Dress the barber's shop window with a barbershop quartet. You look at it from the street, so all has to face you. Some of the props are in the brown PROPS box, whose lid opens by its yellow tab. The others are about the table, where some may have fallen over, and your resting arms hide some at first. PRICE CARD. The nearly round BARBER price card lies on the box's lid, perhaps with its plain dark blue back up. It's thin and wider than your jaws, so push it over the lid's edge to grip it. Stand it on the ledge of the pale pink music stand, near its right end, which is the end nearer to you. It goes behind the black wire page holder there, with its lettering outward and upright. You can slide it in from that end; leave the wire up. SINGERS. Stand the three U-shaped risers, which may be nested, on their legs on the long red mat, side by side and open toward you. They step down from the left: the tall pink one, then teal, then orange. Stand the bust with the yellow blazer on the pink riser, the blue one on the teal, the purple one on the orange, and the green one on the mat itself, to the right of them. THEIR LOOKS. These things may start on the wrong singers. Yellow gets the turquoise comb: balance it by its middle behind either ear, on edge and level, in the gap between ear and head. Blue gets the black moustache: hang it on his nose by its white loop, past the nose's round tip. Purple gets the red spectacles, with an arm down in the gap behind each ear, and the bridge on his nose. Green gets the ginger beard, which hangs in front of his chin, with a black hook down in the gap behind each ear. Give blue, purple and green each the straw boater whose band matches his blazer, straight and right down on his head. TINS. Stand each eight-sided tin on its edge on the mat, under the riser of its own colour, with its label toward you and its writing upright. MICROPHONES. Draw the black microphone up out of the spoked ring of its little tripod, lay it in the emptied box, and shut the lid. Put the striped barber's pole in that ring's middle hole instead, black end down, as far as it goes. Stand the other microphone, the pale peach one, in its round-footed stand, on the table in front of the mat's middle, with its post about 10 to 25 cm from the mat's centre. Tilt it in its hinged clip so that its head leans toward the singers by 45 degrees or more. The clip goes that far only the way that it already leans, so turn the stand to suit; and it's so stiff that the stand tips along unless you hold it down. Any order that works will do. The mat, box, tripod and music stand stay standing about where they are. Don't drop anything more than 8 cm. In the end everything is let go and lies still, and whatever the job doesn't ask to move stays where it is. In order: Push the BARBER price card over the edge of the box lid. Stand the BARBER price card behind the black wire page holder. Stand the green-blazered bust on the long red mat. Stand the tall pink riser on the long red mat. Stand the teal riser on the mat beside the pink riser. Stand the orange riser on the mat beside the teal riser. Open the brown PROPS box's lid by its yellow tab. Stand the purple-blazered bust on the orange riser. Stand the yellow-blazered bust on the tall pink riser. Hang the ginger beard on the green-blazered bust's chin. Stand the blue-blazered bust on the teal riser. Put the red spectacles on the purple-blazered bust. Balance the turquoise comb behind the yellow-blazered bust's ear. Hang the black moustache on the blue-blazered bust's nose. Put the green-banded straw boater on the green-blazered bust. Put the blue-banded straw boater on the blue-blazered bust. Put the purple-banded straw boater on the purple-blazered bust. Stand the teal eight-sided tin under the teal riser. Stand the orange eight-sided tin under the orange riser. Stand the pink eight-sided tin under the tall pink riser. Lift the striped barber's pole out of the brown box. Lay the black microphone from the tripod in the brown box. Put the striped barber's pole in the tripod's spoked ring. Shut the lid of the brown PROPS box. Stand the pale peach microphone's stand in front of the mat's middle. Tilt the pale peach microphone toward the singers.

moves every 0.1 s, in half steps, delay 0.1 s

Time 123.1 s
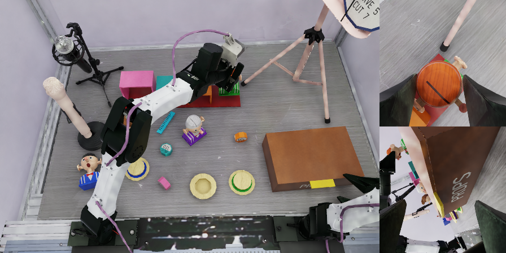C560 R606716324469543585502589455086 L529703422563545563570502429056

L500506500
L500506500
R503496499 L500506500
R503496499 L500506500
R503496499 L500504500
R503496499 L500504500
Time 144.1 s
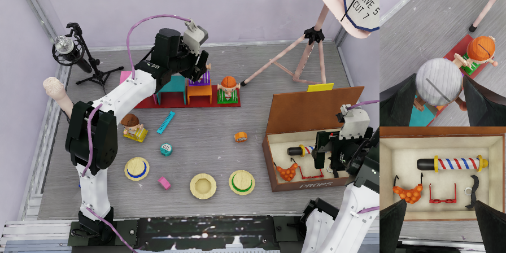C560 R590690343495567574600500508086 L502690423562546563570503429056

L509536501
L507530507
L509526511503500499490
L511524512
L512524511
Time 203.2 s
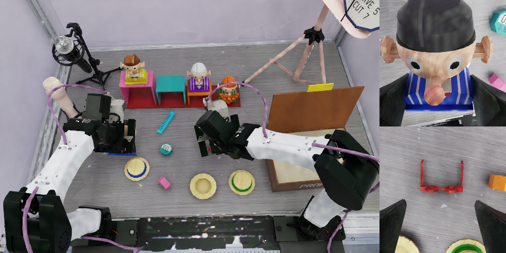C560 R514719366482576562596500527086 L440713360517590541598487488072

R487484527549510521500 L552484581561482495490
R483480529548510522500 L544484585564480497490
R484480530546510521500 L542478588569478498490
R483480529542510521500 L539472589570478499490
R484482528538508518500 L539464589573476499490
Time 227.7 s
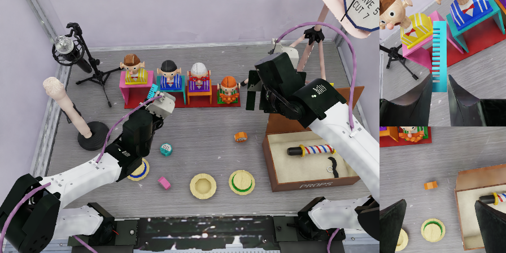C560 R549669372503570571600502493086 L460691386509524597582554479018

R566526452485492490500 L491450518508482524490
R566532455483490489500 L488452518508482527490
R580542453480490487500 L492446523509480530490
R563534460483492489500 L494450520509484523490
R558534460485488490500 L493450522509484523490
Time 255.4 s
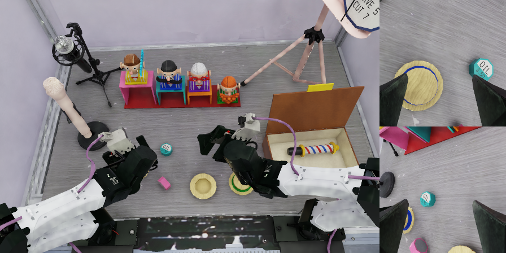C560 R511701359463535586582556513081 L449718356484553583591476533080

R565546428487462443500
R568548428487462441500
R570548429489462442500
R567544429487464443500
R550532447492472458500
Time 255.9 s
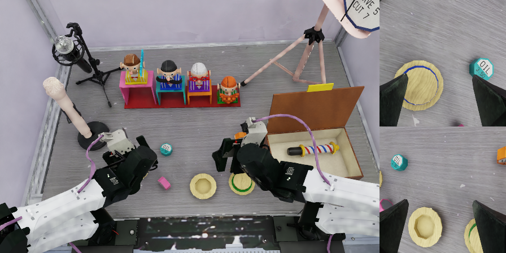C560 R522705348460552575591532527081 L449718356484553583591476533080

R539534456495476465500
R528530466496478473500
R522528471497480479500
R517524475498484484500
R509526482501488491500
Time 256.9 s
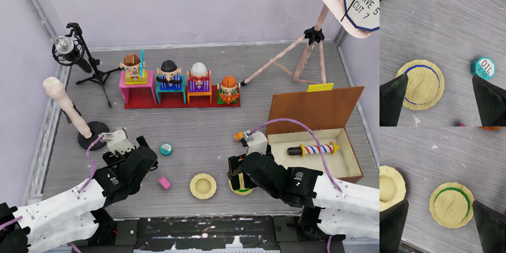C560 R531715340463566566592514537081 L448718355484554583592477533080

R489514502507494504500
R488506504507496504500
R488500504507496507500
R488498504506496506500
R491500503506496506500
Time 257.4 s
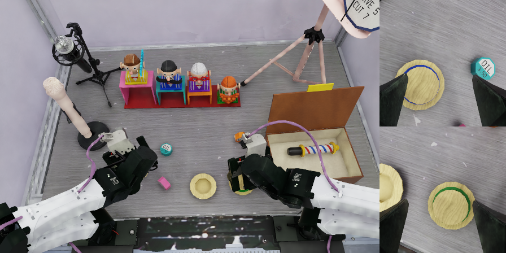C560 R530717340463566566592514537081 L448718355484554583592477533080

R491500503507496504500
R492500502505498503500
R492496502505498503500
R493494503
R498496503
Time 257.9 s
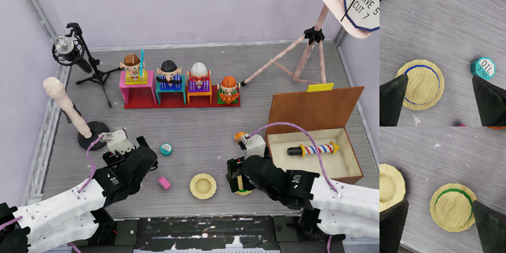C560 R529717340460564566591516539081 L448718355484554583592477533080

hold
R504500501
R504500501
R504500501
R504502501
R504502501
R504502501
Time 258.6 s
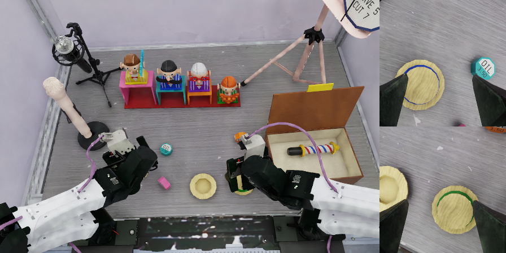C560 R529717340460563567590516540081 L448718355484554583592477533080

R504502501
R503502499
hold
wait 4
R507522497494500491500 L495520497492500509500
R511540495490500483500 L491538492486500517500
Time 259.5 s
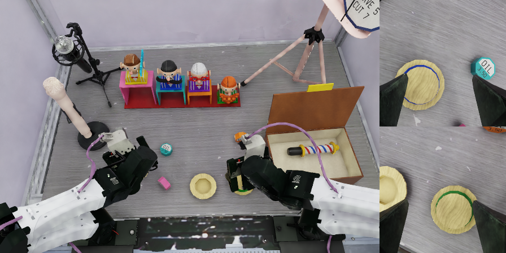C560 R529717340461563567591515539081 L448718355484554583592477533080

R511548495489500481500 L489546491482500519500
R512550493488500478500 L488544489483500518500
R512540493490500483500 L489530491488500514500
R508528496493500488500 L493522493492500509500
R507522497494500491500 L493522493492500509500
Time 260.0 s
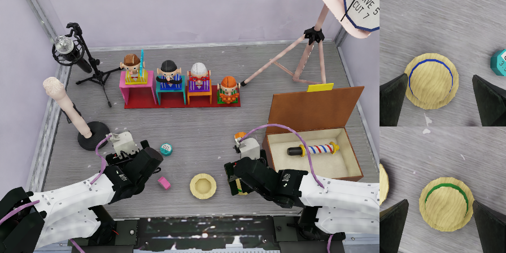C560 R531725339469571563592506539081 L447726353478560577594491534080

R508522496494500491500 L493520493492500509500
R508522496494500491500 L492516494493500507500
R508522496494500491500 L492516494493500507500
R508522496495500489500 L493516493493500507500
R507518497496500492500 L493514496496500507500
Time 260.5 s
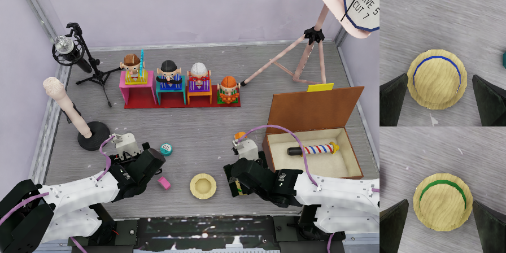C560 R532728339473575561592501539081 L445730352474563574594498534080

R504512498 L495508497
R501506498 L497504498
hold
hold
R501504498
hold
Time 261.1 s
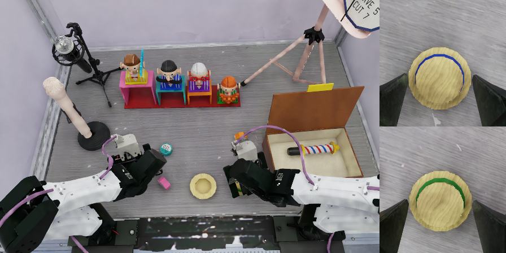C560 R533729338475576560592500539081 L445731352473563573594500534080

hold
hold
hold
hold
hold
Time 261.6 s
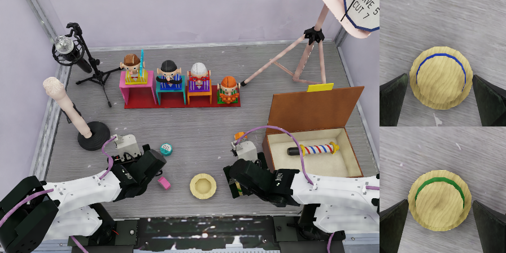C560 R533730338475576560592500539081 L444731351473563573594501534080

hold
R499500502500500500460 L501498503500500500460
R499500502500500500460 L501498503500500500460
R499500502500500500460 L501498503500500500460
R499498502500500500460 L499498502500500500460
R499498502500500500460 L499498502500500500460
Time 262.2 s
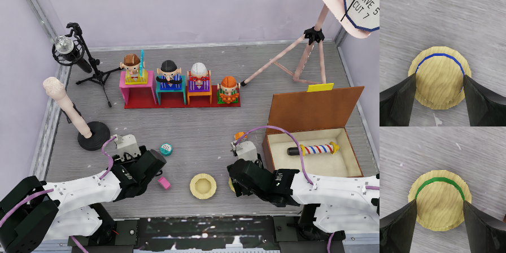C560 R533730338475576560592500539056 L445731351473563573594501534056

R499500502500500500460 L499498502500500500460
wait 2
R493482503503500509490 L507484504506500494490
R488466507506500516490 L512472508512500486490
R476436522512504518490 L519444525516504484490
R466414537518506517490 L520424538517504482490
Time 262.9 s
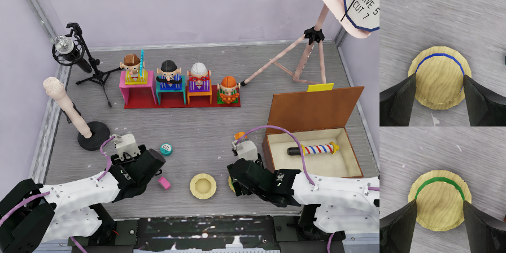C560 R532727339472574561592503539056 L446728353477561576594494534056

R464400565513508506490 L527404557511512491490
R466386593511510502490 L538386573508520496490
R481390615504508498490 L547376584502528501490
R495404615499500494490 L547380584498534506490
R499424595494492494490 L543404572494536508490
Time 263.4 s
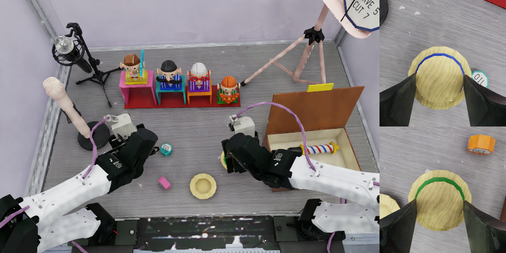C560 R527710357477569568596504529057 L451707367483555582595486528056

R497438580492486494490 L540420563493536510490
R492444569492484497490 L540432556493536510490
R491460542493484500490 L533454537494528506490
R490458547494486501490 L534450542497528505490
R493456553496486502490 L534446547498528503490
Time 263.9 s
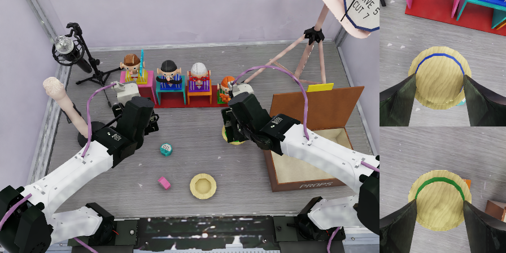C560 R529702371479573565596502529057 L455695377492555583598491515056

R491448574496488502490 L538432562498528503490
R494444585499490504490 L541424571501530503490
R492446584499488504490 L544428571501532503490
R491450581499486504490 L544432571501534503490
R492452584501486503490 L546438572501534503490
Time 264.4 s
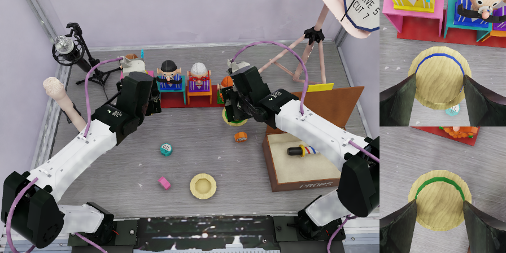C560 R529697385478575563595503530057 L459685389499555583600494505056

R492456584502488504490 L548438573501536503490
R492458584505488503490 L548440573502536504490
R491462585507488504490 L548444576502538504490
R490462587508488503490 L549448578502538504490
R489464589509488504490 L547450580502538504490
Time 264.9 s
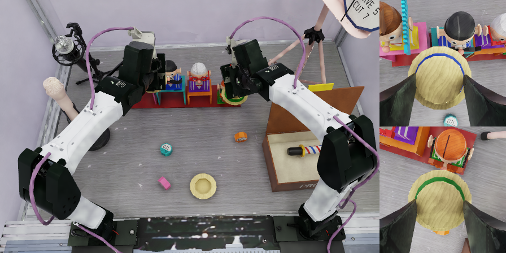C560 R530693403478575563595502531057 L465676403510555583599498490056

R490468561509490504490 L538462554502530501490
R489474553509490504490 L535472548502530501490
R489478548509490504490 L534480539500528500490
R485476558512492503490 L535478548500528500490
R487478556513492506490 L534480547501524498490
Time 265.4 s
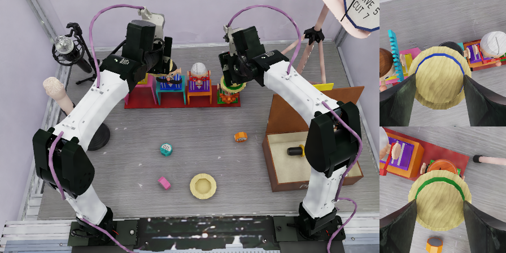C560 R530694414478574564595500532057 L470672415518556581597501478056

R489474545513492506490 L527482535501522498490
R487474534513492506490 L523490520501518498490
R486470529513494506490 L518494512499514497490
R485472526510494507490 L515498510499512497490
R484478523510494507490 L517500511499510497490
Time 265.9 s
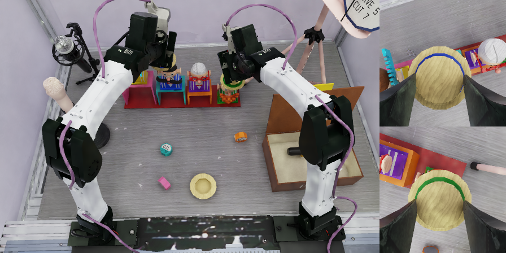C560 R530697418479575563594499533057 L473673420522558579596502472056

R484480523508494506490 L515500513499510497490
R486482522508494506490 L515500513501508496490
R487480520508494506490 L515494513501508496490
R487474520510494507490 L514488512502508494490
R485468519512494508490 L515482510503508495490
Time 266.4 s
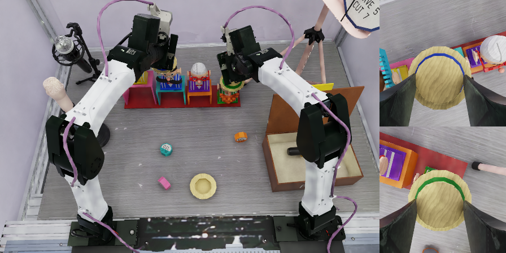C560 R529700419480576562594499533057 L473677420522560577596503471056

R485464519512494508490 L513480509504508493490
R485464519512494508490 L513478509504508493490
R485464519512494508490 L513478509504508493490
R488466518510494507490 L512480508504508493490
R490472515508496506490 L508488506502506497490
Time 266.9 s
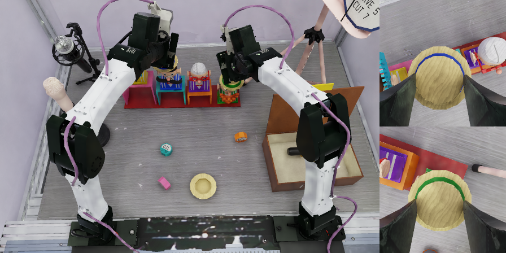C560 R528698420478574564594499534057 L474675421524559577595502469056

R494484508505498503490 L505498503
R499496502
hold
R502502497
R504502498
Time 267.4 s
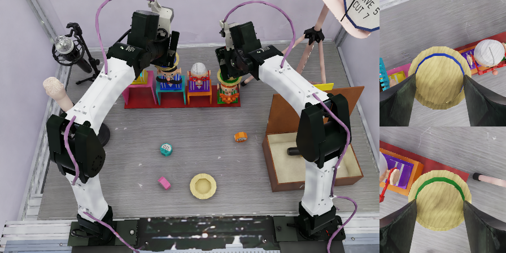C560 R527696421476572565594500535057 L475675422526559577594501467056

R504502498
R502502497
R502502497
R502502497
R502502497
R501502496
R501502496
R501502496
R502502497
R501502496
R501502496
R501502496
R501502496
R501514498496500499490 L506512499497500501490
R500524500494500498490 L512522501496502502490
R500524500494500498490 L512524501
R500532500492500497490 L511530502493502503490
R500540500491500496490 L508528503494502501490
R500542500491500496490 L506524502
R500546500491500496490 L509520501496502502490
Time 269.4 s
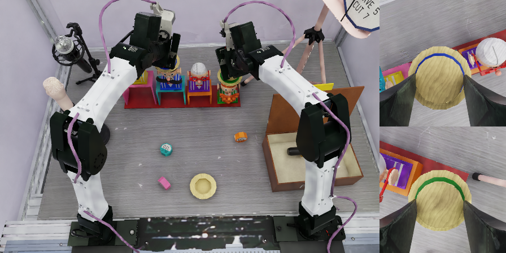C560 R528696422476572565594500535057 L475678422526561575594501467056

R501544498491500496490 L510520499
R501540498491500496490 L510520499
R503544499491500496490 L507522500496502502490
R501548498489500495490 L507524500
R501546498491500496490 L507522500496502502490
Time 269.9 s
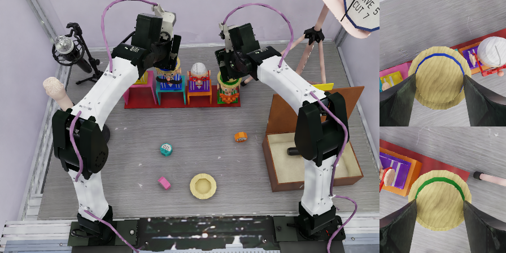C560 R528699422477574564594500535057 L475681423525562574594501467056

R503540499491500496490 L507520500
R501532498492500497490 L507514500
R501528498492500497490 L506510499
R501528498494500498490 L506510499
R503528499494500498490 L506510499
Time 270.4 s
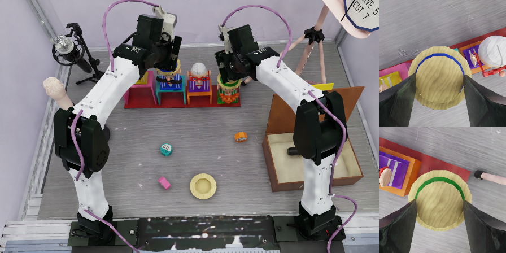C560 R528701422477575562594499535057 L475682423525563573594501467056

R503524499494500498490 L506510499
R501518498 L506508499
R501508498 L504508498
L504504498
hold
